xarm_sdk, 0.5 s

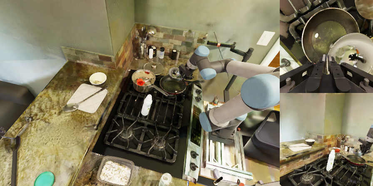R 334 -238 174, 24 -15 -96, 82 -50 28, 4. Camera 393 680 1025, 18 -62 -76, -96 -28 0
arm.set_servo_cartesian([334.2, -238.1, 174.1, 163.9, 0.0, 58.6])
arm.set_gripper_position(44)

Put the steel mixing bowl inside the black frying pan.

arm.set_servo_cartesian([339.6, -210.2, 149.2, 163.9, 0.1, 60.2])
arm.set_gripper_position(4)
